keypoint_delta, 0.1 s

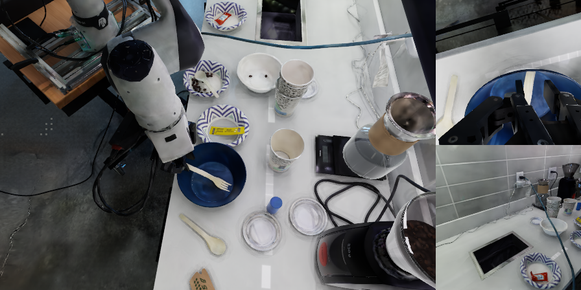R -79 641 283, 14 99 -5, 37 0 93, 30. Camera 723, 0 89 46, 100 0 0

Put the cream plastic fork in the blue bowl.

R497483501498499495501499503
